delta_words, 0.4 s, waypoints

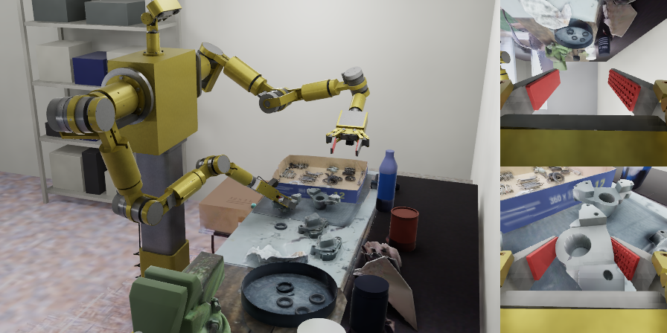R 133 847 1932, 65 60 47, 59 -1 -81, 69. L 295 579 1725, -29 33 -90, 95 0 -31, 70. Camera 879, 0 34 94, 100 0 0

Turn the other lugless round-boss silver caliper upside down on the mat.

R down 3 tipaway 0 open 14 L right 0 tipaway 0 open 2
